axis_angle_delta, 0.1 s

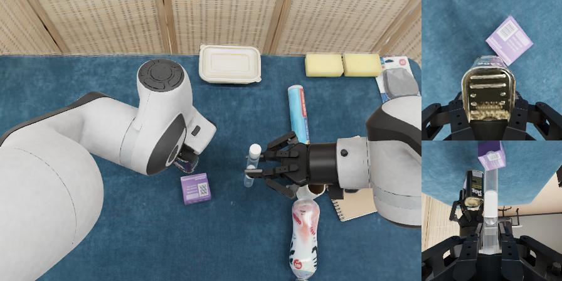R 447 -47 255, -3 89 -45, -100 -1 4, 21. L 501 131 125, -1 1 -100, -92 40 1, 52. Camera 253 21 862, 36 4 -93, 15 -99 1

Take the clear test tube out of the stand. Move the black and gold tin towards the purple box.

right position: -0.4 2.5 0.0; rotation: 0.60 -0.75 -0.27 3.0; gripper: 0.0
left position: -0.2 4.4 -2.3; rotation: 0.01 -0.04 1.00 25.3; gripper: 1.2
